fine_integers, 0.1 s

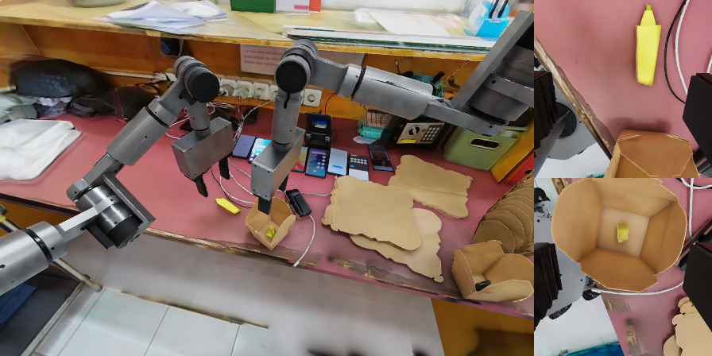R 535 -18 182, 6 7 -100, 87 -49 2, 71. L 612 141 149, 0 0 -100, 80 -61 0, 72. Base. Head 0 45. Camera 172 -1 610, 70 0 -71, 0 -100 1
53482,-1788,18155,-26807,-15715,-1380,7130,61152,14148,14868,28136,13930,-64,7190,0,0,0,-1,7860

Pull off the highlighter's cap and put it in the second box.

53515,-1827,18111,-26807,-15715,-1380,7158,61154,14136,14804,28136,13930,-64,7200,0,0,1,4,7855
